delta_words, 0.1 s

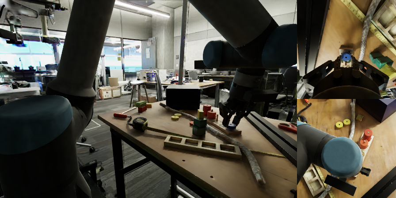R 306 208 537, -6 96 29, -98 0 -20, 33. Camera 250, 0 21 98, 100 2 0

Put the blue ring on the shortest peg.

R left 1 down 4 tipaway 0 close 32
